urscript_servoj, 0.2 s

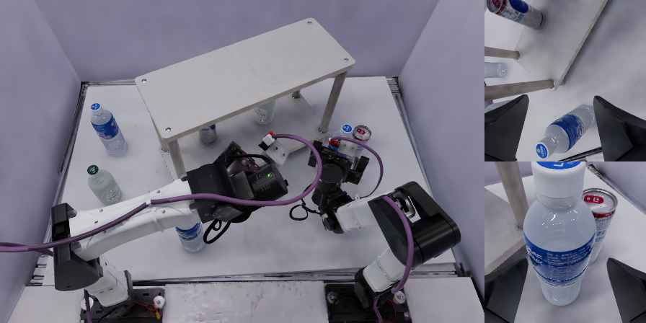R joints 25 92 22 62 50 4, 369 -276 115, 90 -43 -8, -43 -90 3, 88. L joints -73 92 95 -65 -46 -17, 212 27 262, 78 -7 -62, -45 -75 -48, 71. Camera -169 14 942, 53 -1 -85, -2 -100 0
servoj([0.4290, 1.6026, 0.3831, 1.0866, 0.8708, 0.0716]) # right
rq_move(1) # right
servoj([-1.2781, 1.6030, 1.6505, -1.1413, -0.8039, -0.2941]) # left
rq_move(48) # left

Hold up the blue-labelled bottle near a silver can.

servoj([0.4088, 1.7117, 0.3778, 1.2414, 0.8162, 0.0555]) # right
rq_move(0) # right
rq_move(47) # left
